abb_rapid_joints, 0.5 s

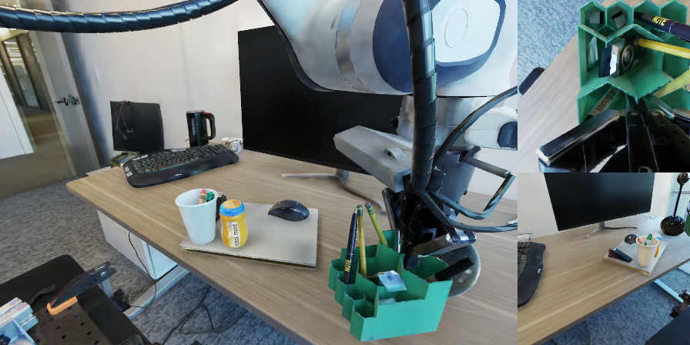R joints -17 36 -11 -98 7 133 12, 598 -304 137, 0 0 -100, 69 73 0, 3. Camera 258 -328 383, 70 61 -37, 64 -77 -3
MoveAbsJ [-17.3,35.5,-11.1,-98.4,7.3,133.4,12.1], vmax, fine, tool0;
g_MoveTo 3.1;

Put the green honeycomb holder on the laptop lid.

MoveAbsJ [-14.1,30.6,-9.8,-100.7,4.8,131.1,9.6], vmax, fine, tool0;
g_MoveTo 0.0;
